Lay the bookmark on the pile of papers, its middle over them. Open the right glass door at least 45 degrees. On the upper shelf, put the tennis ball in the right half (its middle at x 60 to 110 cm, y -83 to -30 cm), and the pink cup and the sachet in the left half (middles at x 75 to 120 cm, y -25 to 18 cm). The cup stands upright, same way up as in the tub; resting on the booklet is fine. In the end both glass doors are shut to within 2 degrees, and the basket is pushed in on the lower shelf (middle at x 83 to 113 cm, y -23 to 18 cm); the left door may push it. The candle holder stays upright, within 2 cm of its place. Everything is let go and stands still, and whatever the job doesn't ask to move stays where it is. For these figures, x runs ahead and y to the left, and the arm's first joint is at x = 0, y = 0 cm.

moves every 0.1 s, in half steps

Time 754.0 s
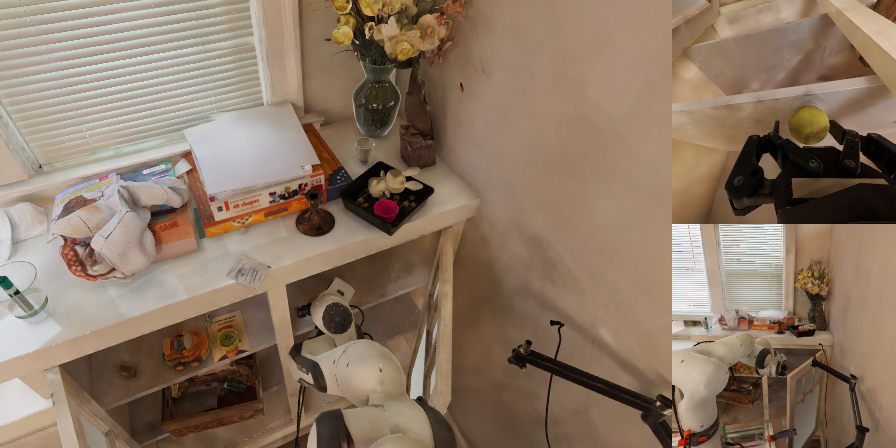C547 R488778428484578560403500474083e519670298

R514438451
R517426437494502499500
R528414413486504497493
R536406392480504494493
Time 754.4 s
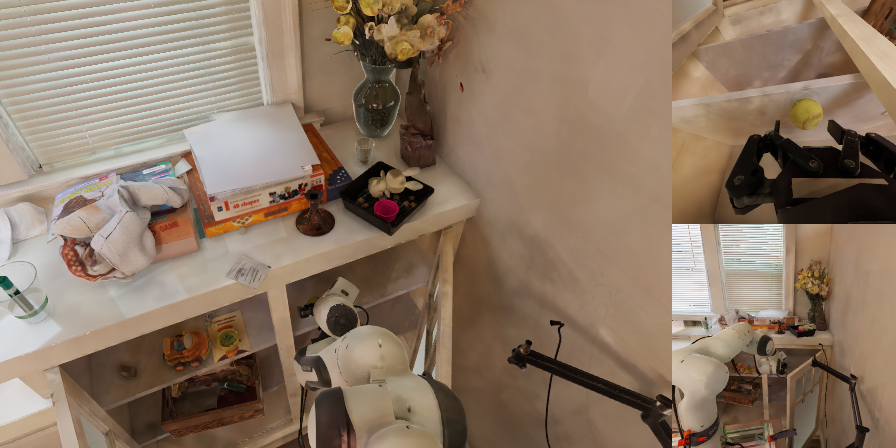C547 R491769422484578561403500474079e520654300

R544396372474506493487
R552394353468508492492
R537424373474506493486
R543428371471508491492
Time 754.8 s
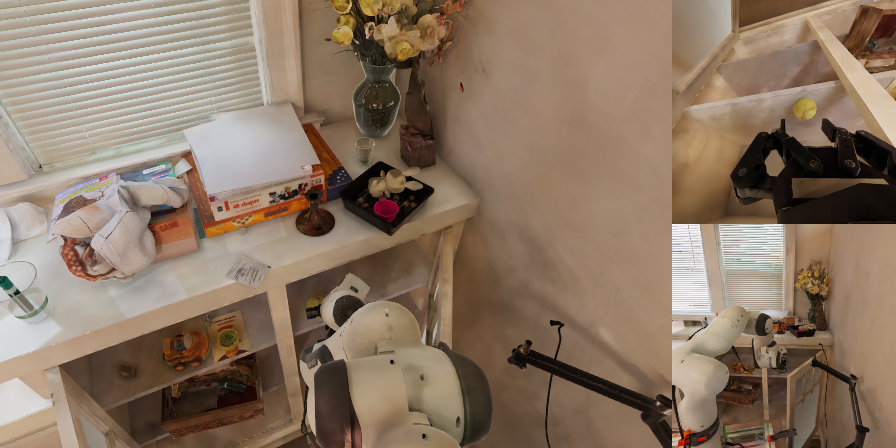C547 R497755409487583554403500478063e521629298

R551424377471510491495
R570408392468512488489
R586394405469514486489
R602384425471516482478
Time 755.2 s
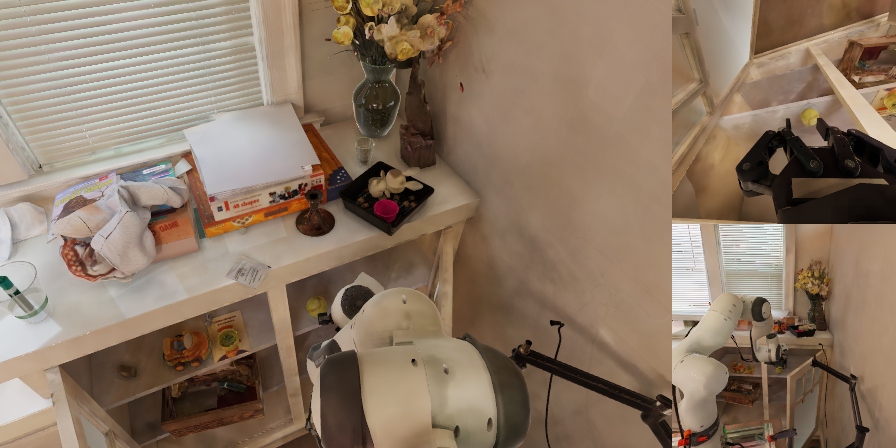C547 R509744396495590543401503484049e523611291

R610380440472516481488
R613382453473516479477
R611386461474516480487
R610388467474514480476
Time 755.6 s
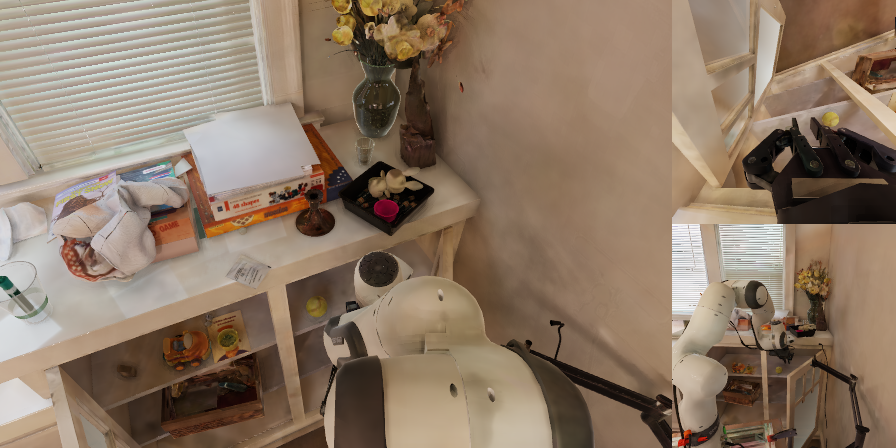C547 R528728390508595531401511493027e527596281

R609390469474514480485
R611394474474512480476
R610396479476512481484
R600416489479510484489
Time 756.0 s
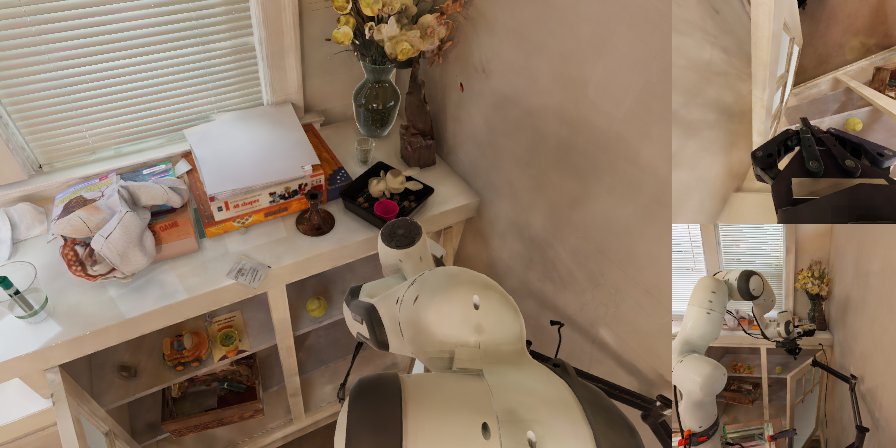C547 R547713384520596518402521501002e529588273

R590438495480508487500
R584456499481506488500
R555474506486502493500
R554484508488500494500
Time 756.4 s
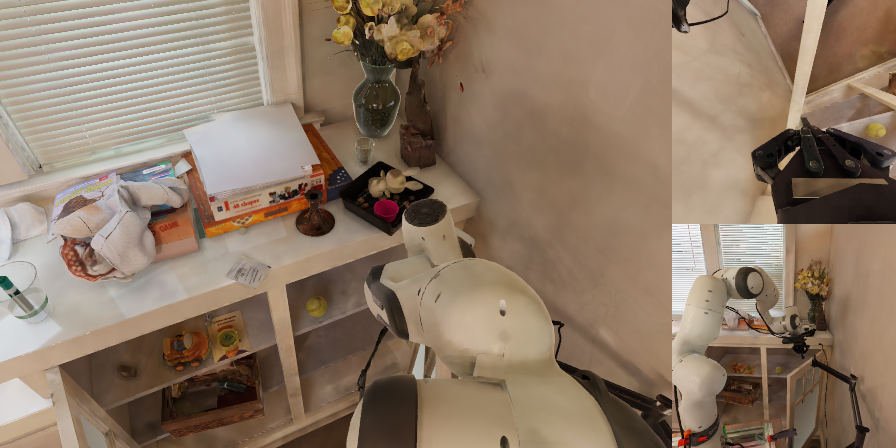C547 R561707380526596509404526505000e531587271

R559490508488502494500
R573492507486504493500
R558494515488502494500
R546524520488498496500
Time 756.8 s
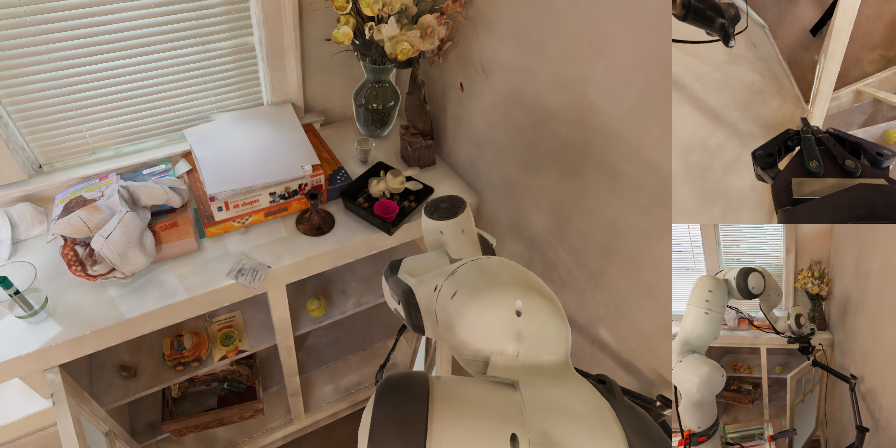C547 R572706377530596503405529507000e533588272

R533552524490498497500
R525566525492496498500e499550554
R509572530496496498500e495550554
R494570537500494500500
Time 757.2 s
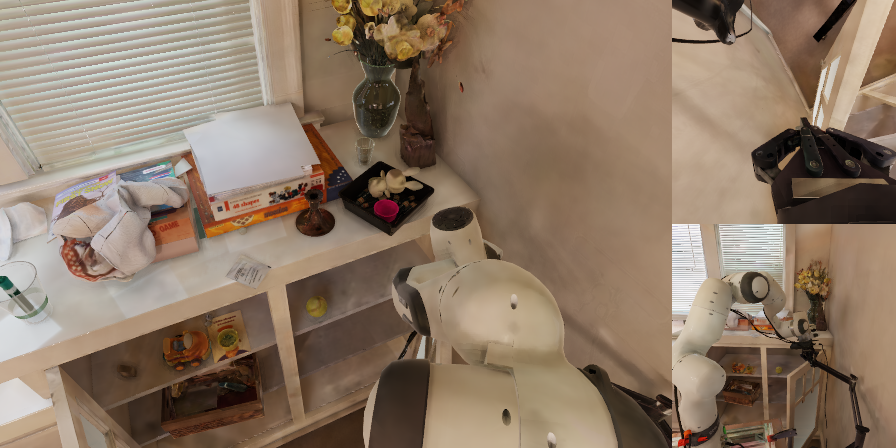C547 R577715375531595499405531507000e534591276

R473550542504492502500
R461530545505492503500
R453510547508494502500
R447500545510494503500
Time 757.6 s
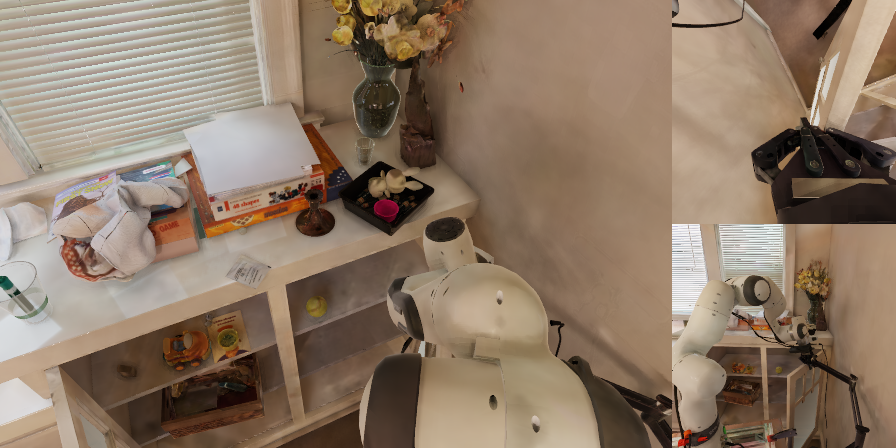C547 R574721376530595501405530505000e534594278

R438498544512494504500
R432500539513494505500
R415504541519492508500
R395504545524490510500
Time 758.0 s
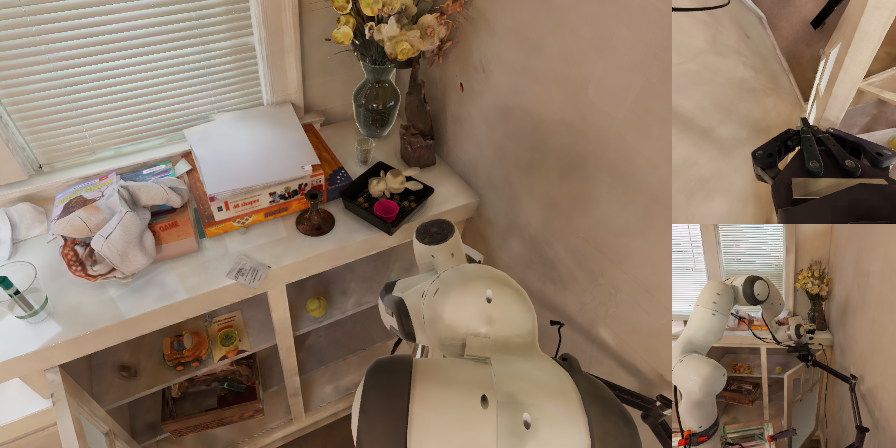C547 R568721380529595508404529505000e532594278

R382504549529488513500
R375502550533488515500
R390500542528488515500
R395500545530488516500
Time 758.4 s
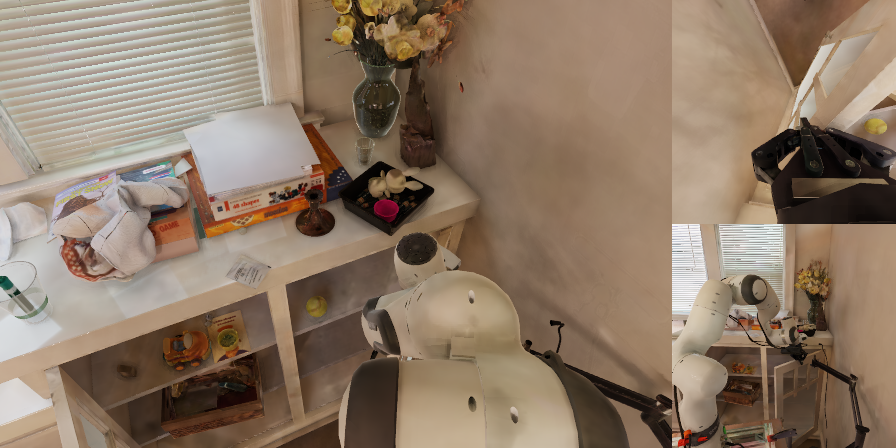C547 R554722387522595524402522504000e530593278

R402502546532488517500
R415502541529488513500
R416506549531488514500
R412508560535486516500
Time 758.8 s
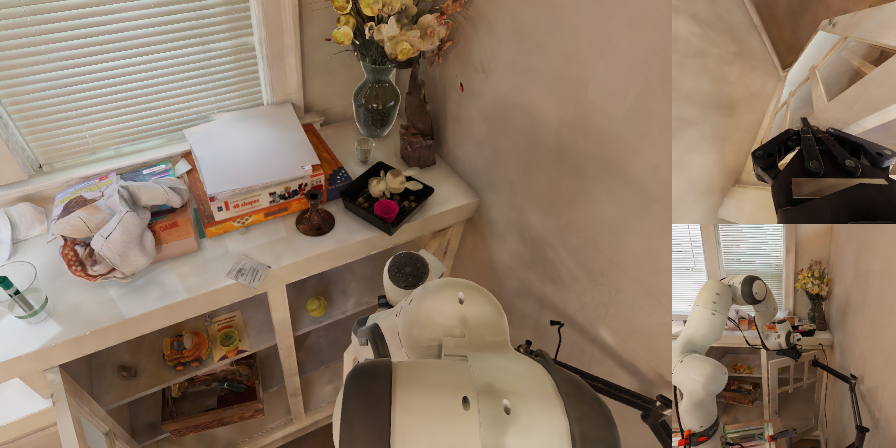C547 R542722392513591540401514501000e529594279

R420510562531488514500
R421514569530486516500
R421514578532484517500
R432512575528486515500
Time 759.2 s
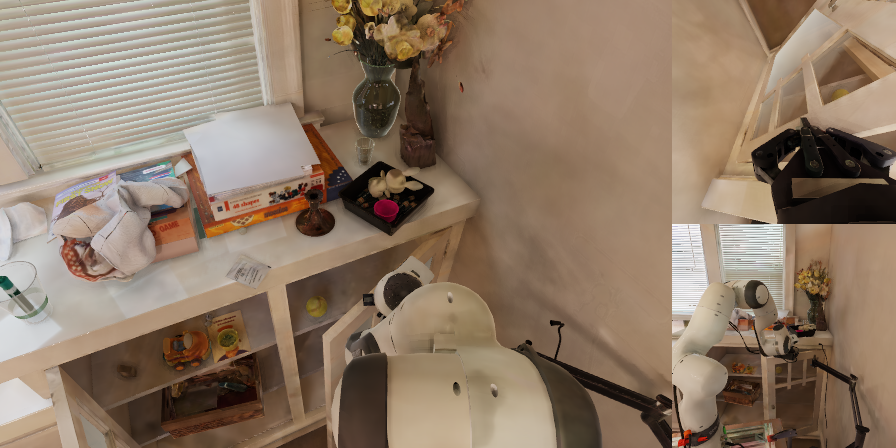C547 R532724397503584554400506496000e528598282

R438512585528486512500
R446510587524488510500
R456508583520490508500
R464506581517492507500
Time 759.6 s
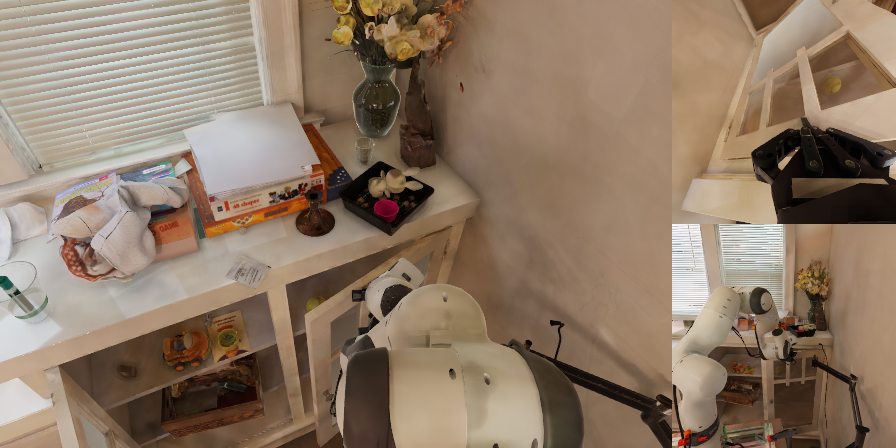C547 R525725404496578562400501492000e529604287

R470504575514494503500
R475502570511494501500
R476502564509496500500
R477500558506496501500
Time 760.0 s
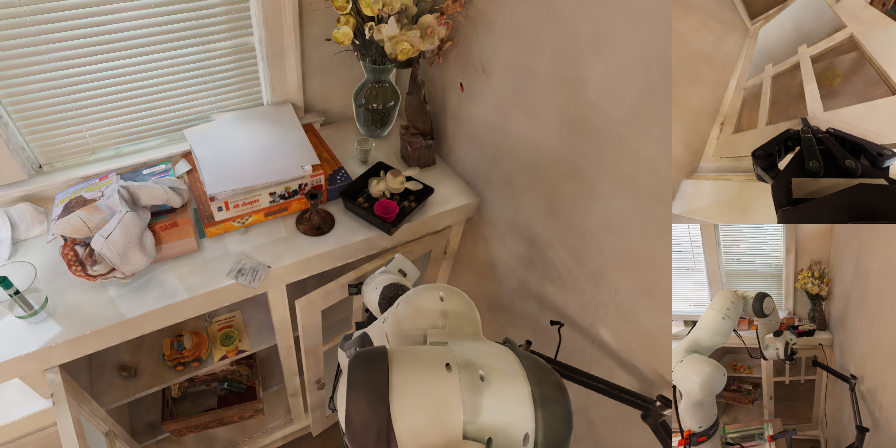C547 R523725409494576565400500491000e530608289

R478502554506496501500
R480502546
R483502545
R483504545
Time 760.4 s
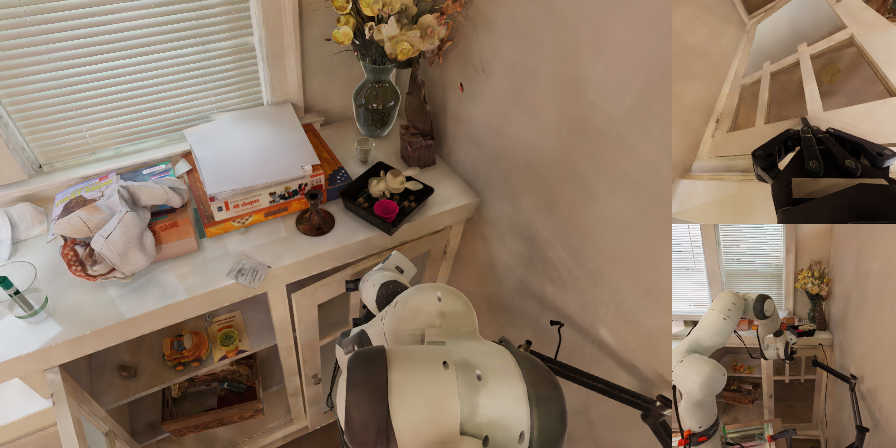C547 R521725412493575566400499490000e529609290

R486502544
R487504538
R489504535
R490504533
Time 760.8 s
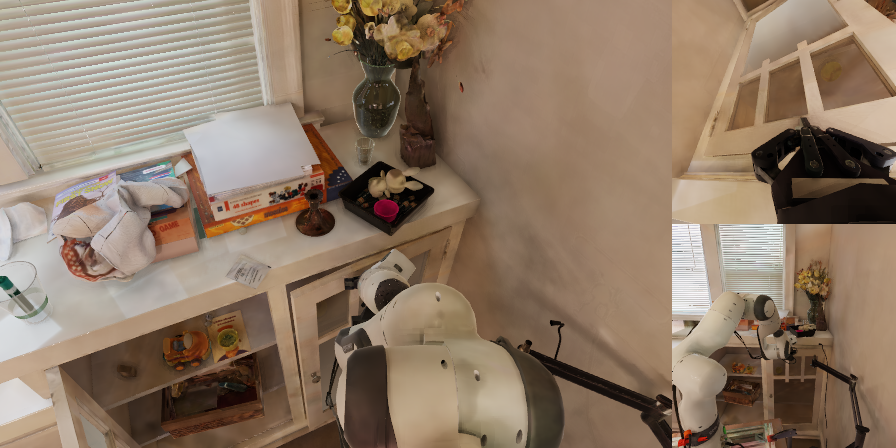C547 R520725414493574566400499490000e529610291

R490504531
R491504529
R492502528
R494498524
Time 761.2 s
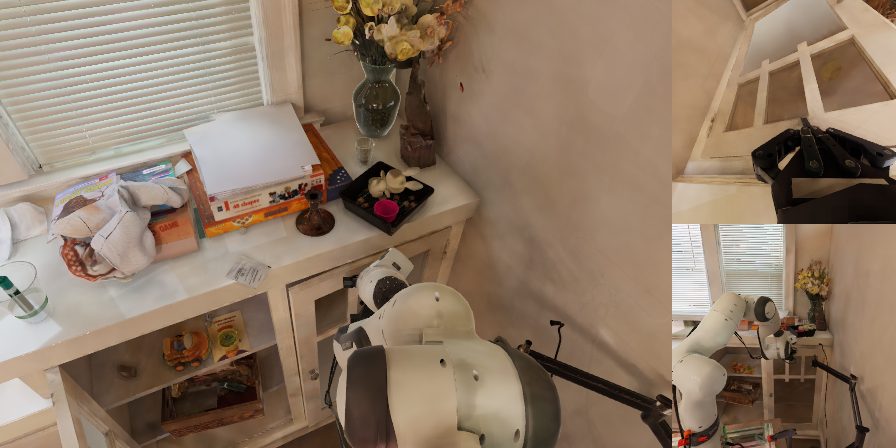C547 R519726415493575566401499490000e529612292

R497496519
R500496513
R500496509
R500496504
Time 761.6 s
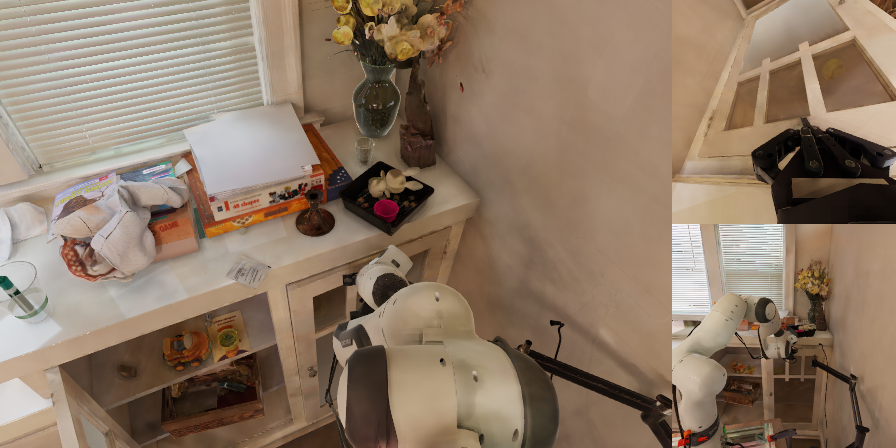C547 R519726417493575566401500489000e530613292

R498496504
R498496504
R498496504
R498492499
R498486495
R499470479
R502456467
R507428447500506500514
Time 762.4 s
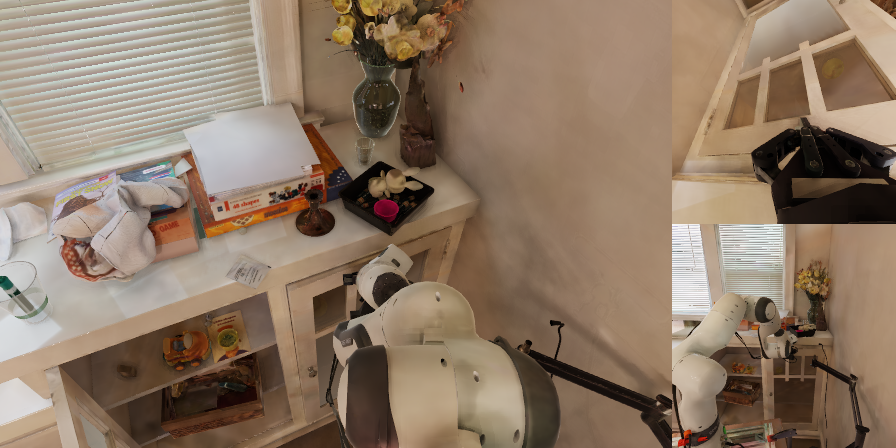C547 R520724417493574566401500489001e529611291

R513408428496510500500
R525384409488524501522
R538370393480536503512
R531402401480532503532
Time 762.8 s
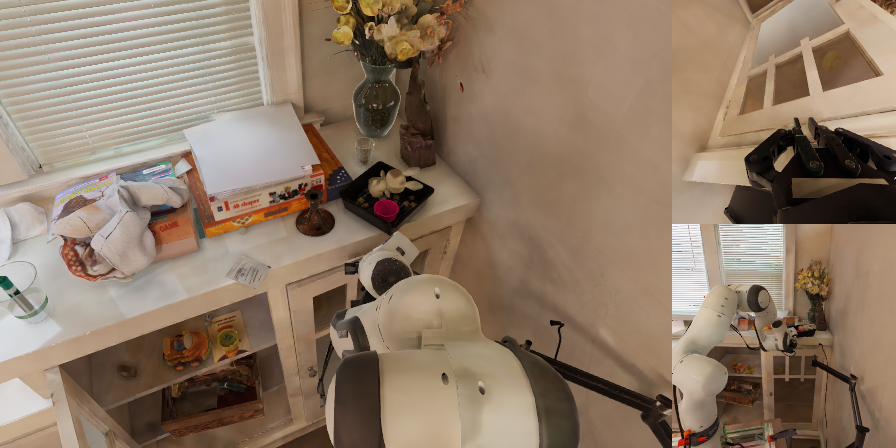C547 R522709413499576565400500497023e526599283

R534398396478538504524
R543398392475544505521
R542392407477552506535
R535382421480554508525
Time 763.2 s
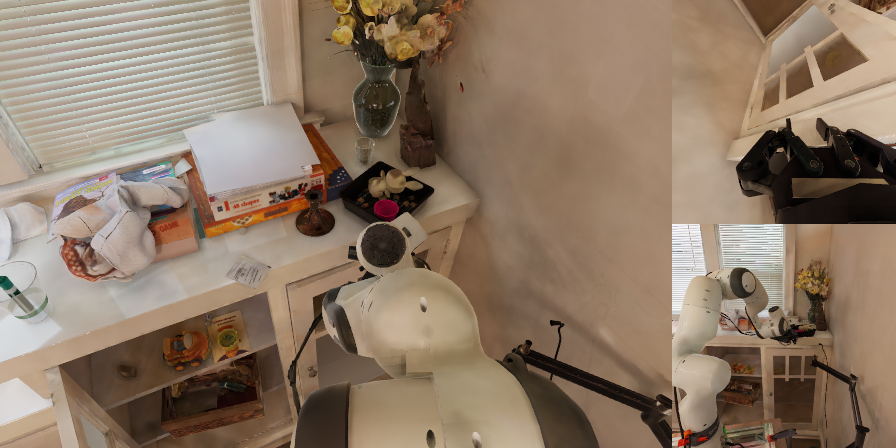C547 R528693405511582557401502517053e520587271

R519388456487556507518
R510398489493556505509
R498412538500556500500
R491422577506554497500
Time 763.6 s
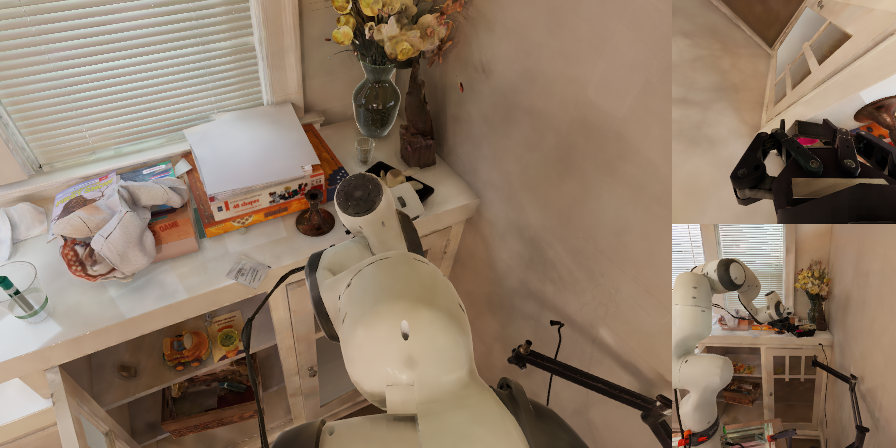C547 R527675406522584549409499541067e515583264

R492444584508546493500
R498468578509536491500
R508484563507528490500
R513492548505524491500
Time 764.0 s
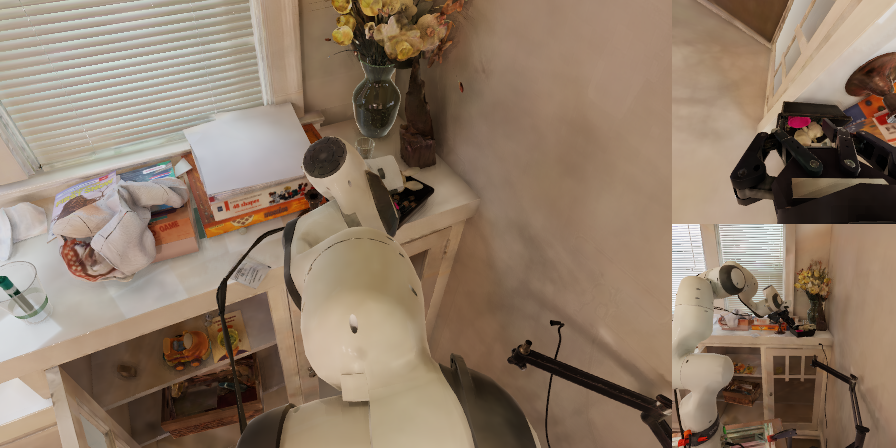C547 R523668416530582548416499554067e510588270

R517490536504520493500
R516488526503518495500
R515490519503516495500
R512490515504514497500
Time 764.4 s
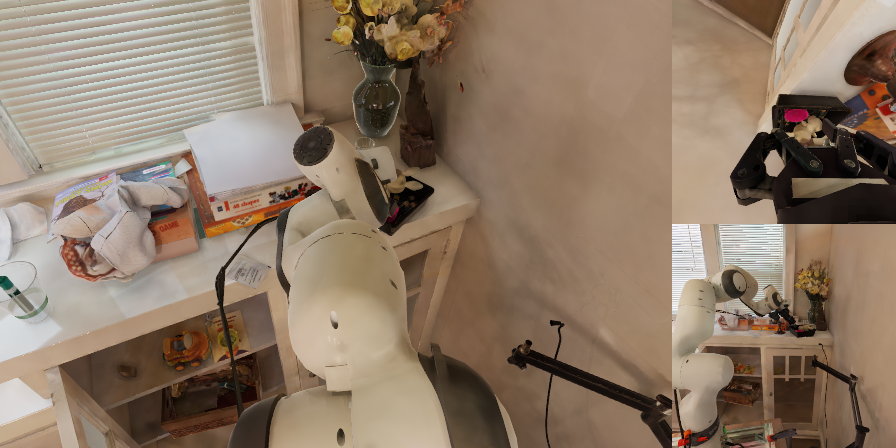C547 R523667421534581548419500559067e508592274

R511492513504514497500
R511494513502514496500
R514496507502512496500
R514500503501512498500
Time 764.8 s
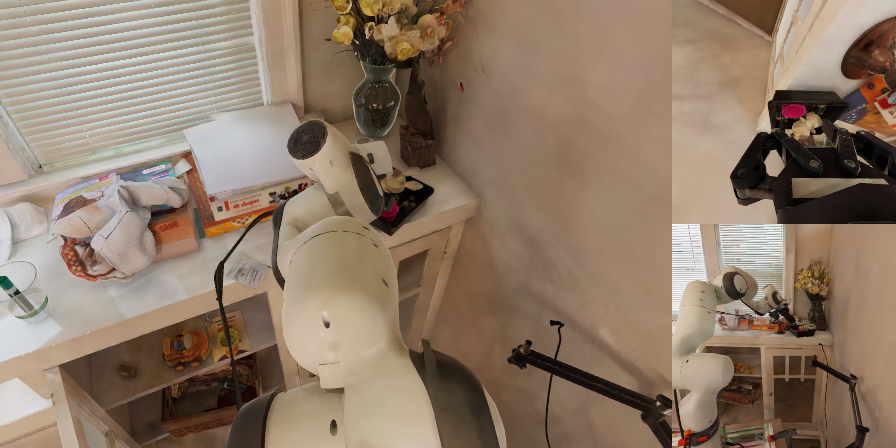C547 R522665424536580547421500561067e507594275

R514502498501510498500
R515502497501508498500
R514502494500508500500
R515502492500508500500
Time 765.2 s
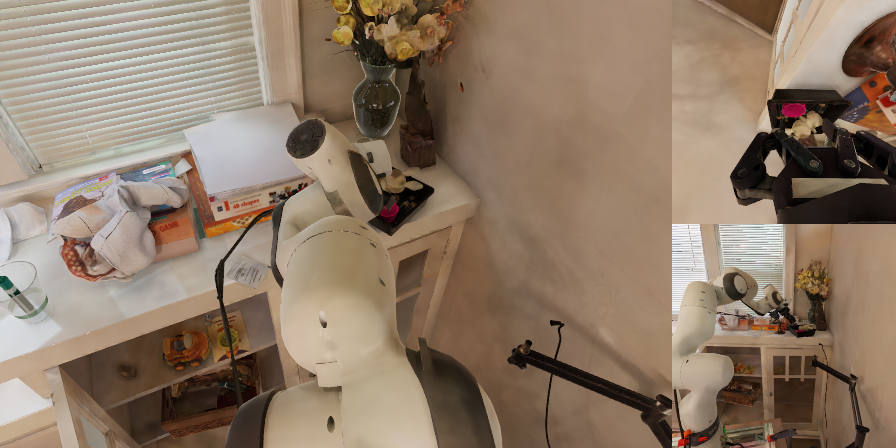C547 R523665424538580547422500562067e507594276

R513502493500506500500
R505502494
R500502496
R498504495
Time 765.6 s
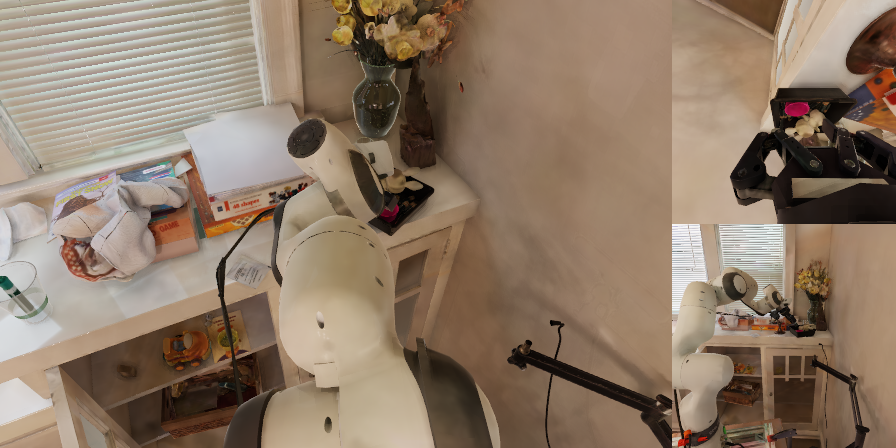C547 R524665424539580546423500564067e506595276

R497504496
R500502496
R502502496
hold
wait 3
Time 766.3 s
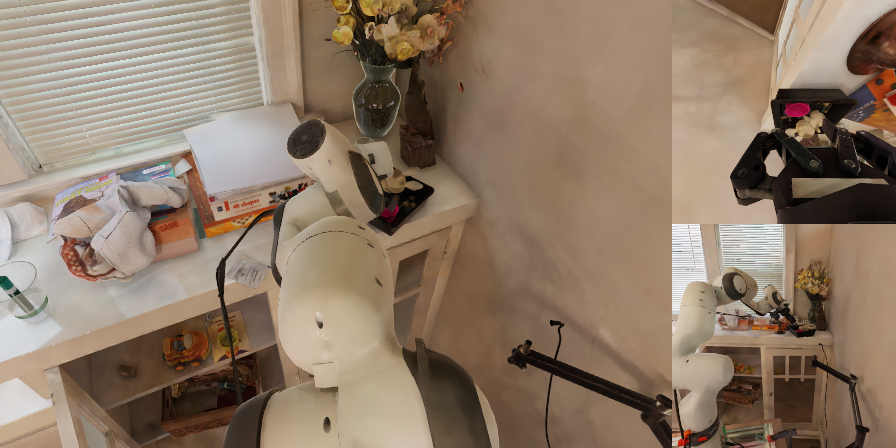C547 R525666423539580546423501564067e506595276

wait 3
R501506503
R503514506
R512532515502500501500
R520548526
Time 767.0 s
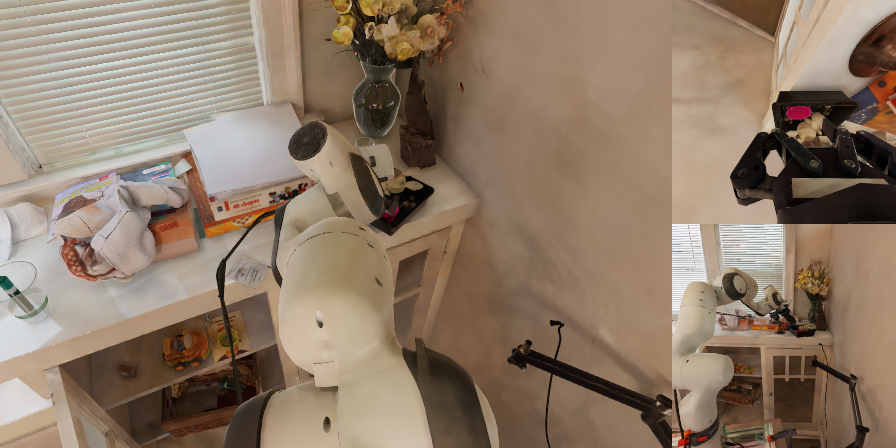C547 R525668423539580545424501565067e506595276

R518542530
R520546535503500499500
R516540538
R514536541
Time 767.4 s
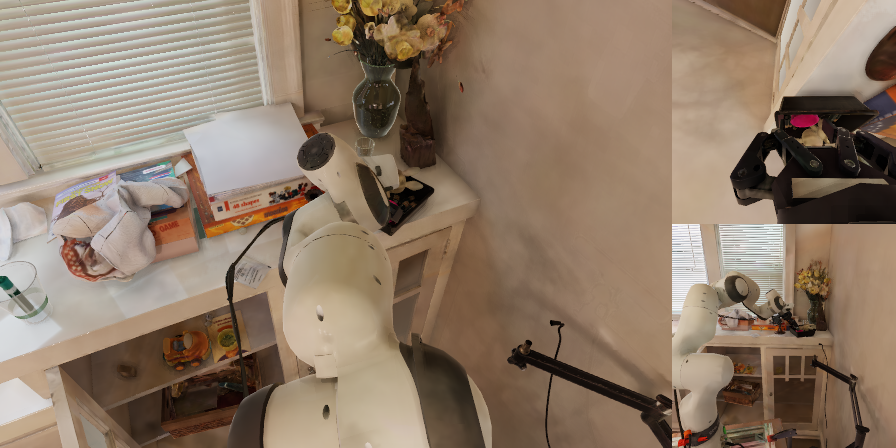C547 R529674424540581544425501566067e506598279

R510526541
R507522542
R506518539
R506518537
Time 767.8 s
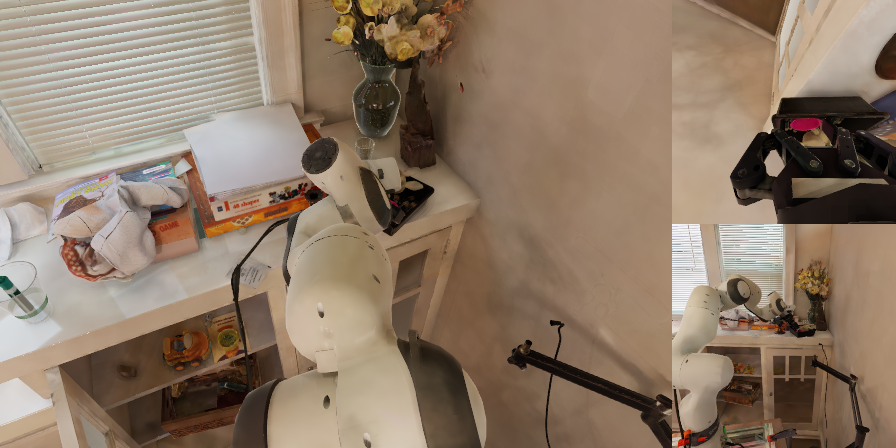C547 R530677426540580544425501566067e506600281

R507520535
R508522536
R509522534
R507518533
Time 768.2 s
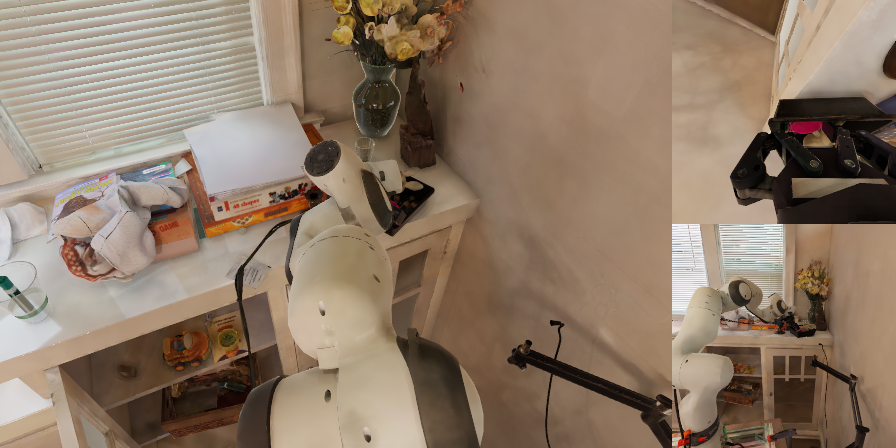C547 R531680428540580544425501566067e507602283

R505512530
R501508528
R500506525
R500504525
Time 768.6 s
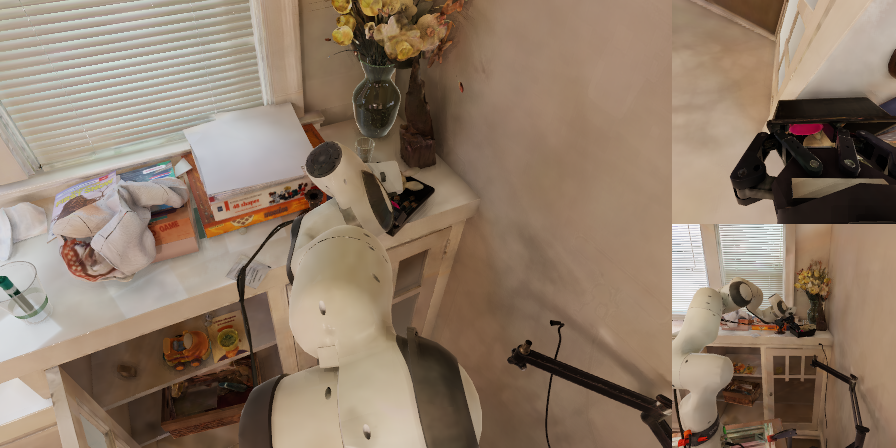C547 R531681428540580544425501566067e507603284

R500504525
R500504522
R501502516
R498502508
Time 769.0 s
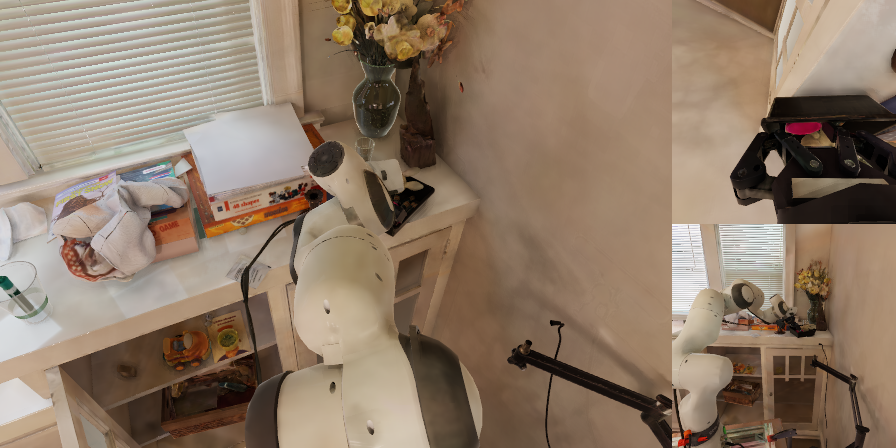C547 R532681431539580546424500565067e508605285

R498500504
hold
hold
R500498496
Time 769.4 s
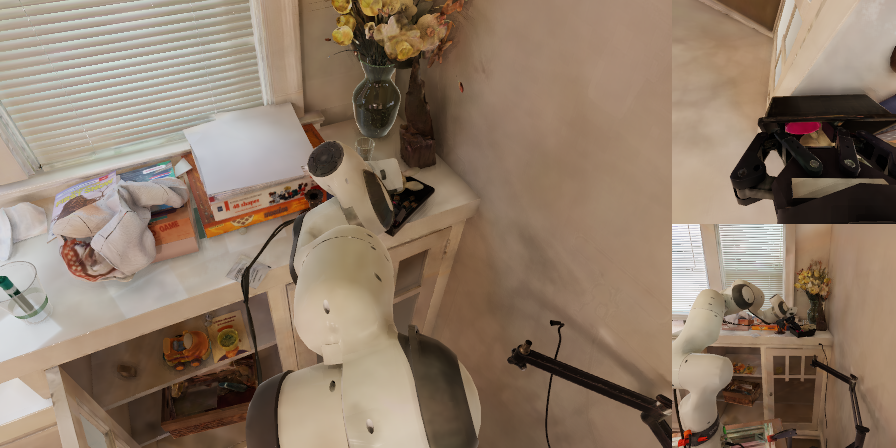C547 R531681432539580546424500565067e508606286

R500498496
R500500496
R500500496
R500500496
R500500496
R500500496
R500500496
R500500496
R500500496
R500500496
R500500496
R500500496
R500500496
R500500496500500500460
R500498496500500500460
R500498496500500500460
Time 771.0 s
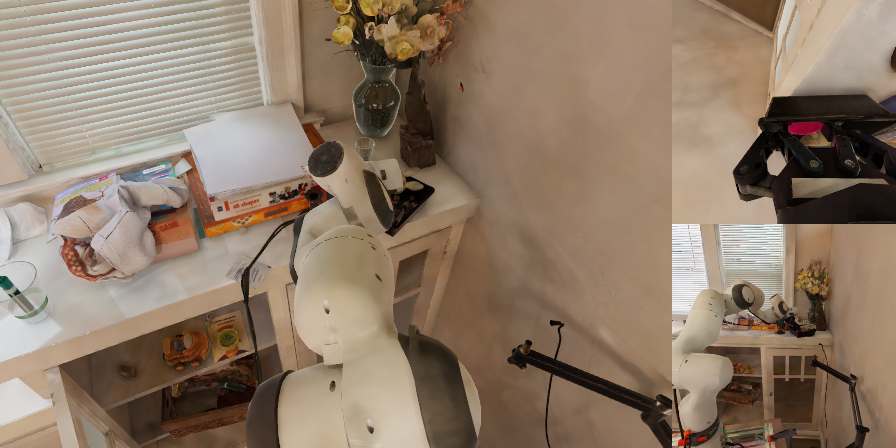C547 R532681432539580546424500565059e508606286

R499498497500500500460
R499498497500500500460
R498498499500500500460
hold
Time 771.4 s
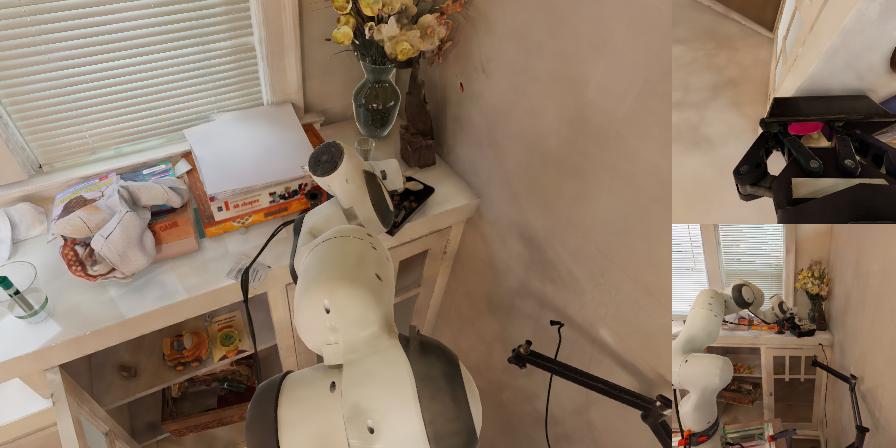C547 R531681431539580546424500565059e508605285

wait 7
R502492501
R502484501
R500460500
R499438497
R492410489
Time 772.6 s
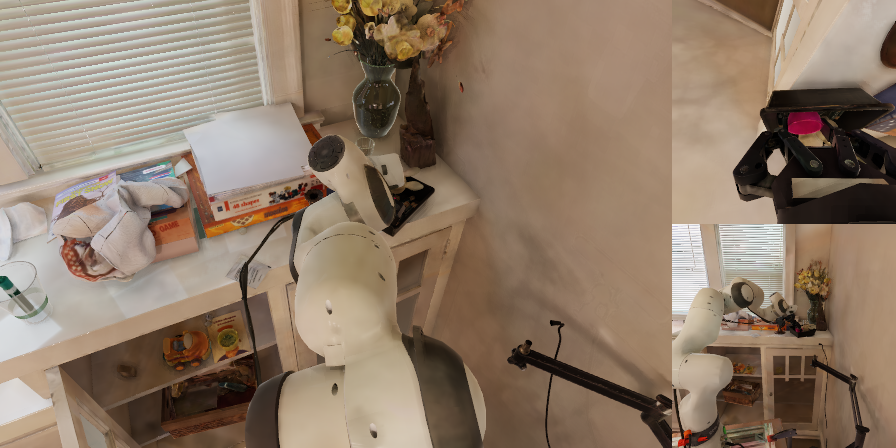C547 R531676431538580547424499565059e508603284

R486390479
R487414482
R493446487
R503480495
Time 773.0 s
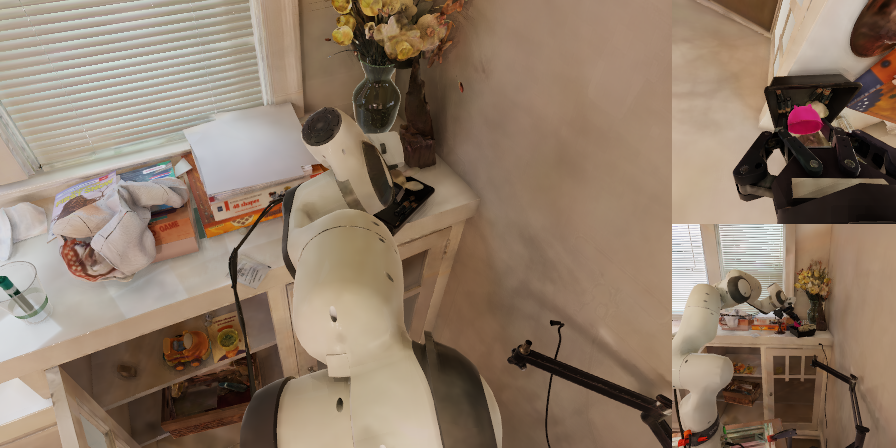C547 R529663429537580547424498565059e508598280

R507502499
R507506504
R506504505
R503500506
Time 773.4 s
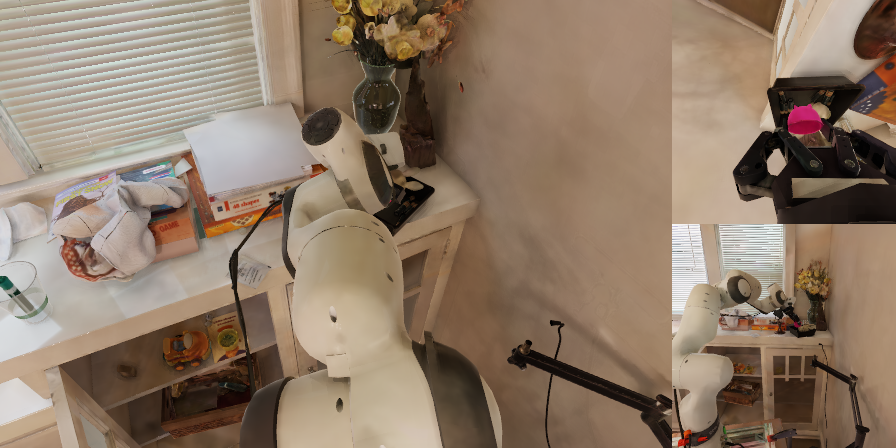C547 R529664428538580545424500565059e508598280

R503496508
R501494507
R499494506
R499496506
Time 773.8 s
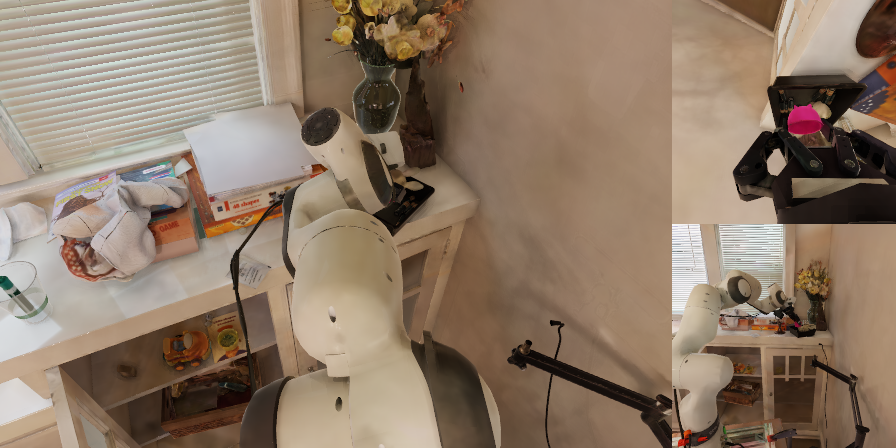C547 R529664429539580546424500565059e508598280

R500498504
hold
hold
hold
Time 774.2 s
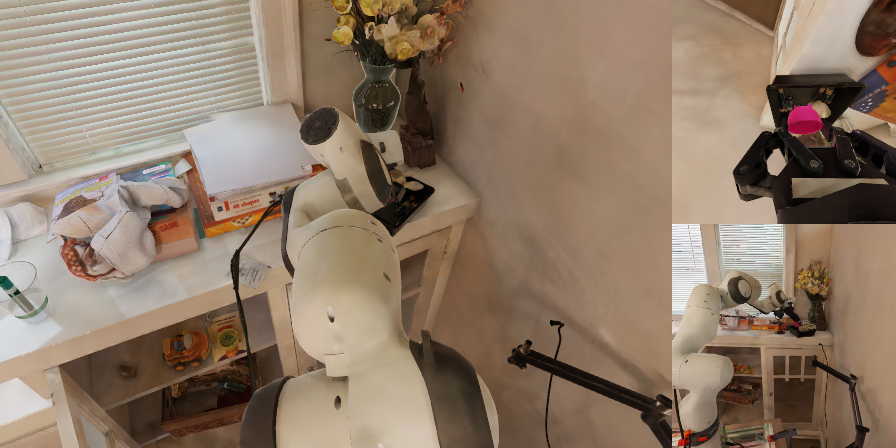C547 R529663429539580546424501565058e508598280

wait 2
R494502490499498502490
R488502480499496502490
R470506455498488504490
R455508431495482504490
R455506427495482504490
R450504410495478506490
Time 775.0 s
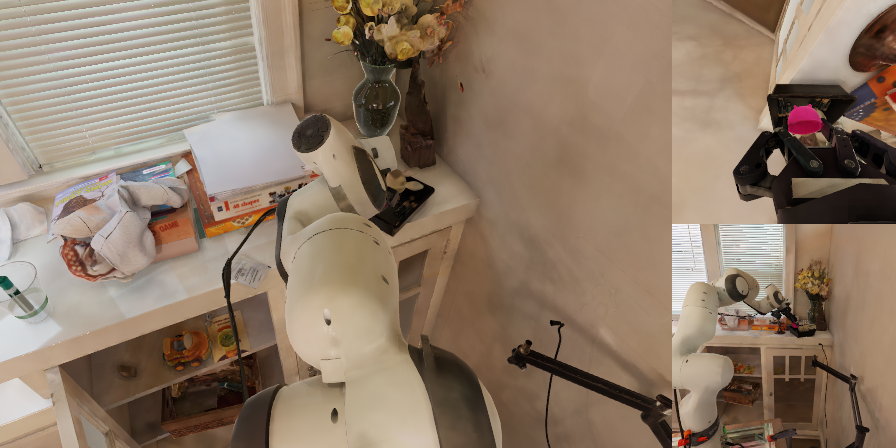C547 R525665425538580546421502561058e507595277

R445506401495476509490
R442508391495472509490
R453508405495476509490
R450510402495474509490
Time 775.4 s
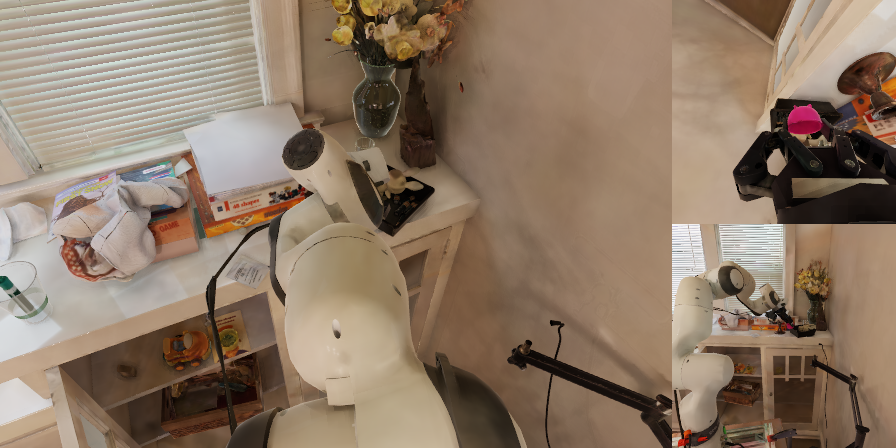C547 R518665415533581548416503554058e508587269

R445510399495472509490
R438512393494470508490
R447510407495476509490
R442512409495476509490
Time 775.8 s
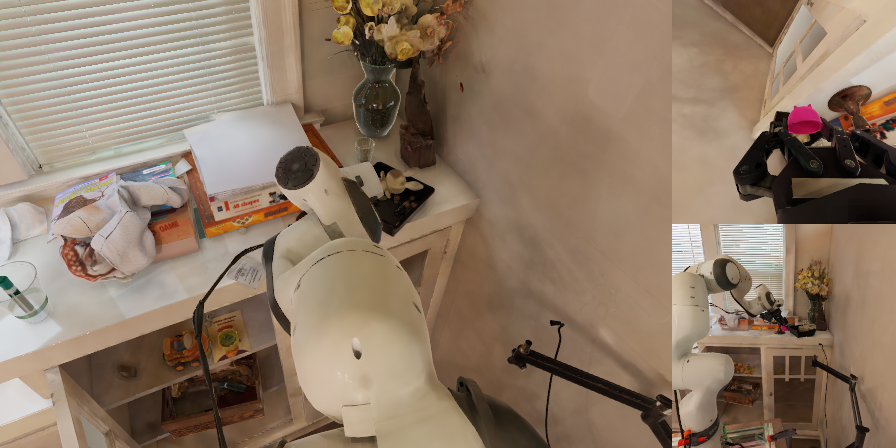C547 R512667405528583548411503546058e511582261

R438516407495476509490
R431522403495474509490
R423530401495474509490
R421534405496476507490
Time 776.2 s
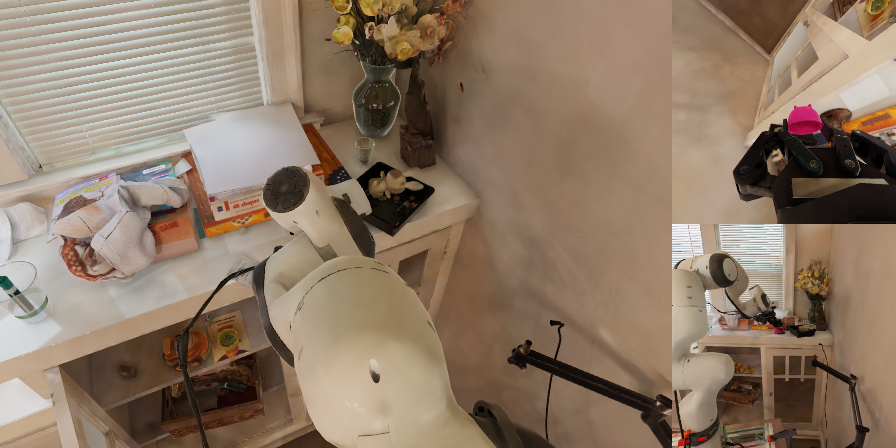C547 R504671395522585548407503538058e513578255

R422536407496478507490
R421540414498482508490
R420544420497486510490
R420546424497488510490
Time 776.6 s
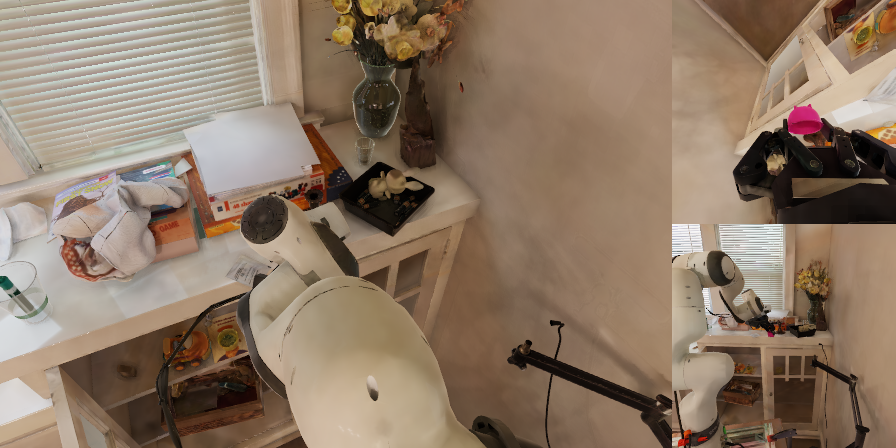C547 R493677386519587547405504531058e513576252

R440532442500490509490
R440534446500492509490
R437540449500492509490
R427550446500492509490
